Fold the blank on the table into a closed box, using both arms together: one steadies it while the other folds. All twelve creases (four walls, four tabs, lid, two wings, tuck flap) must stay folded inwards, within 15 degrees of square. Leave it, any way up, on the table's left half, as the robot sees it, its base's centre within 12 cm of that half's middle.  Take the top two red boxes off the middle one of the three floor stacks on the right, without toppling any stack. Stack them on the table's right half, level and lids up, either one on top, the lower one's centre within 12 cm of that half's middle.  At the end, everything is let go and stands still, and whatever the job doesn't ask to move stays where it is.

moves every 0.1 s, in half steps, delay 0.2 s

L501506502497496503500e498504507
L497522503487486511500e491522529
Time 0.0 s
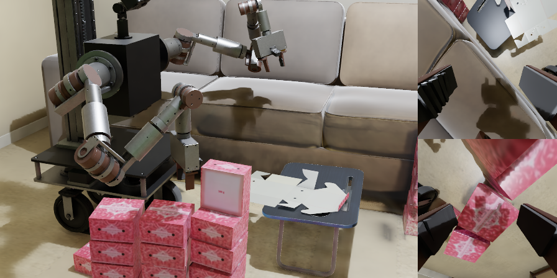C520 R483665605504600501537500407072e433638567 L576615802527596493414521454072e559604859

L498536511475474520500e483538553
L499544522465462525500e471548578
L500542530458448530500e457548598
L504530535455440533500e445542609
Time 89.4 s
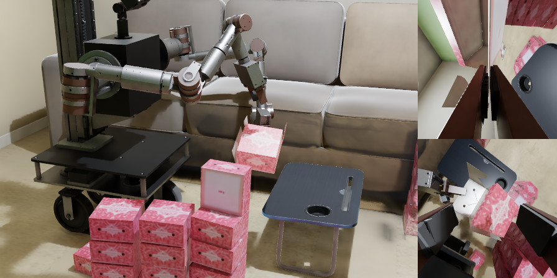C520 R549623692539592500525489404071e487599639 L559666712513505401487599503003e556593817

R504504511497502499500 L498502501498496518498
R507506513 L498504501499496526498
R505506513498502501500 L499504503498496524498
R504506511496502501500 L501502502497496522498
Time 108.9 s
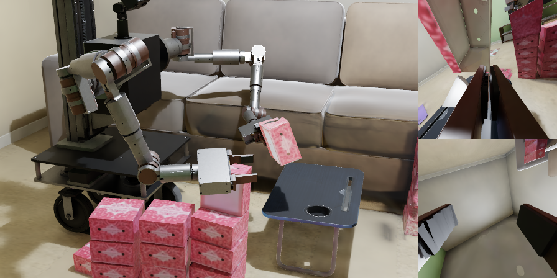C520 R529639568599502512488488599072e438564564 L558671714521514403408536485003e558604835

R380580503418450521500e507482508
R368576498425448523500e508482510
R362564494435448521500e508482512
R364552487445450520500e508484510
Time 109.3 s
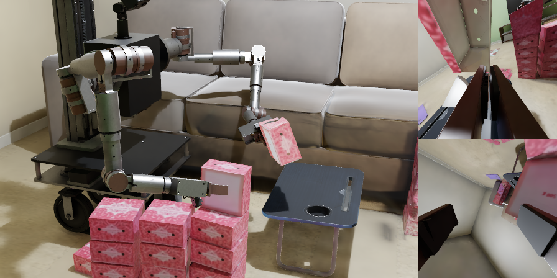C520 R503656569586534537451543575072e439560566 L558671714521514403408536485003e558604835

R369542483454454521500e508486510
R383528482464460519500e508488510
R404518486473466514500e507492508
R426510490483474511500e506496504
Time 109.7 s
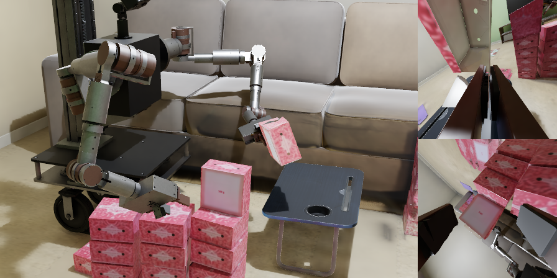C520 R475666567564560548423554534072e441557568 L558671714521514403408536485003e558604835

R459504493492488507500e503498503
R486502497e500500500
hold
hold
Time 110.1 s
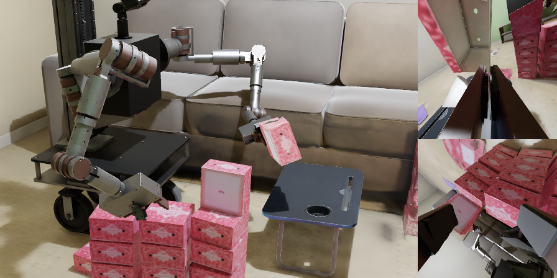C520 R465667565555567550417553520072e442556569 L558671714521514403408536485003e558604835

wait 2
R501504502 L489504498
R501508502 L477508495501502502498
R501510502 L473510495
R500510500 L475510496501502502498
R500510500 L473510497501504502498
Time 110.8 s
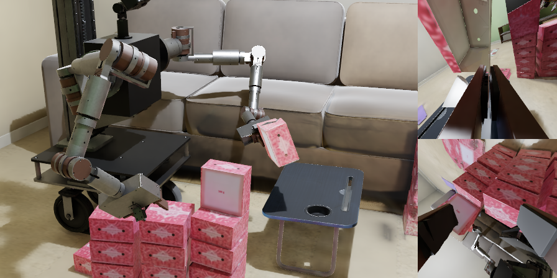C520 R464668566554568550417552519072e442557569 L555672713521515403408536486003e558605834

R501510502 L473510497
R501510502 L475510494500502500498
R501510502 L477510495
R501510502 L475508496500504500498
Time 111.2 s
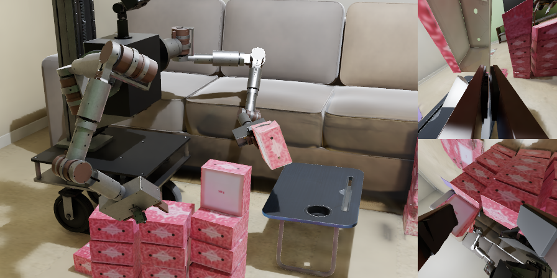C520 R464671566554568550417552519072e442558568 L550674712518515403407536488003e558607832

R500510500 L473510497
R500510500 L475510496501502502498
R501510502 L473510495
R501510502 L473510495502504499498
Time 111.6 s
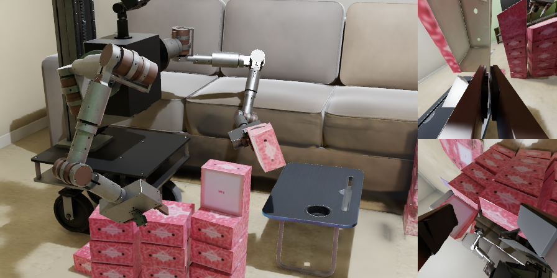C520 R464673566554568550417552519072e442560568 L544676712516515403407535490003e557610830

R500510500 L473510497
R500510500 L473508497500502500498
R501508502 L475510496
R501508502 L475510496501504502498
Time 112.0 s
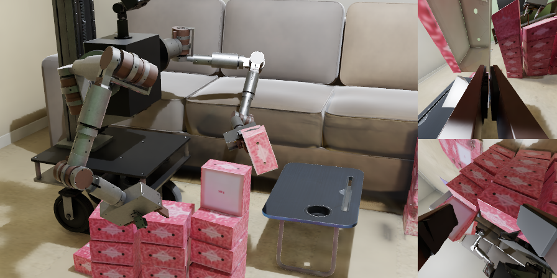C520 R464675566554568550417552519072e442561567 L539678711514516402407536492003e557611828

R501510502 L475510496
R500510500 L475510496
R500510500 L473510497500504500498
R501510502 L473510495
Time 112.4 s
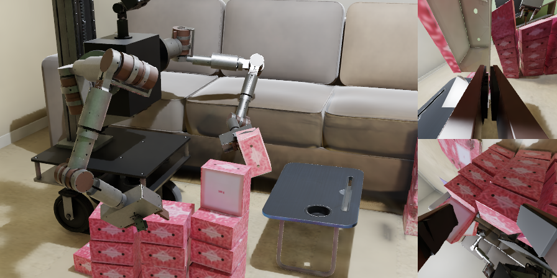C520 R465677567554568550417552519072e442563566 L534680710513516402407535494003e556614826

R501510502 L473510495503502501498
R501510502 L473510497
R501510502 L477508495500502500498
R500510500 L475508496500504500498
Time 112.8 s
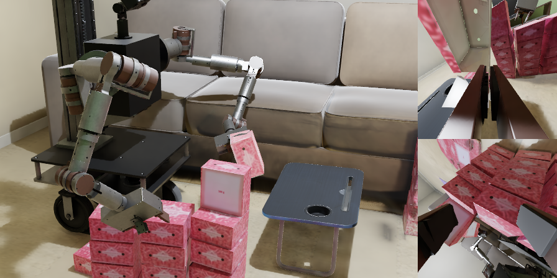C520 R465679567554568550417552519072e442564566 L528682709511517402406535496003e555616823

R498510501 L473510497
R499510503 L473510497501502502498
R501510502 L473510495501504502498
R500510500 L473510495
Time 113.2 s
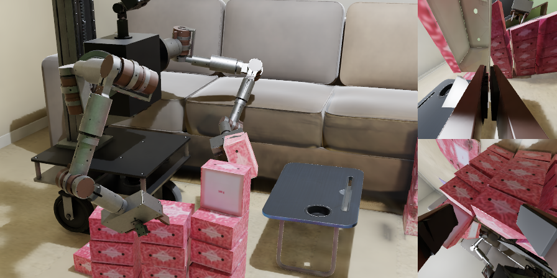C520 R465681567554568550417552519072e442566565 L523684708509517402406534498003e554618821

R500510500 L473510497500504500498
R501510502 L473510497
R501508502 L477508495
R500508500 L475508496503502501498
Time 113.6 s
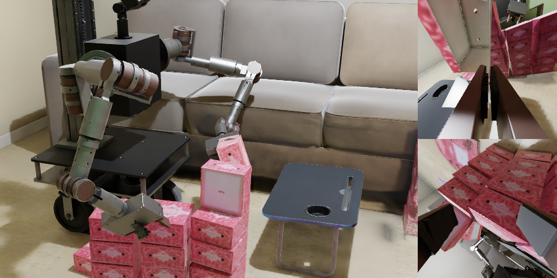C520 R465683568554568550417552519072e442568565 L517686707506517402406534500003e553621818

R500510500 L473510497
R501510502 L473510497500504500498
R501510502 L473510495
R500510500 L475510494501502502498
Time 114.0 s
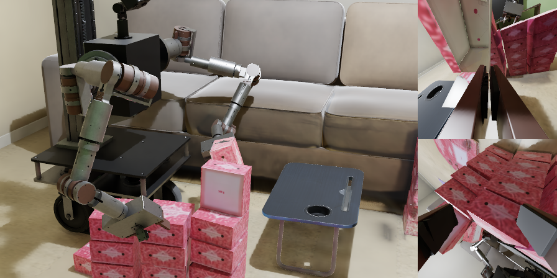C520 R465685568554568550417552519072e442569564 L512688706505518402406534502003e551623816

R498510501 L473510497
R501510502 L473508497500504500498
R501510502 L475508496
R501510502 L477508495
